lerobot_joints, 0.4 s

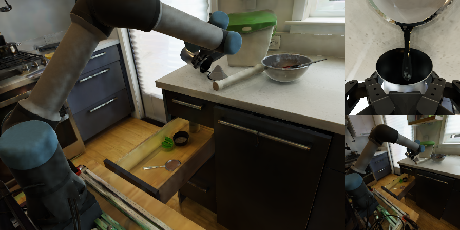R joints -193 -43 69 -129 -52 95, 845 102 52, 30 56 -77, -94 29 -16, 68. Camera -89 -564 438, 62 61 -50, 65 -75 -12
{"j1.pos": -192.6, "j2.pos": -42.8, "j3.pos": 69.5, "j4.pos": -129.2, "j5.pos": -52.3, "j6.pos": 95.4, "grip.pos": 80}

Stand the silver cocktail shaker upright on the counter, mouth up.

{"j1.pos": -184.7, "j2.pos": -38.5, "j3.pos": 62.8, "j4.pos": -132.4, "j5.pos": -54.4, "j6.pos": 104.8, "grip.pos": 33}
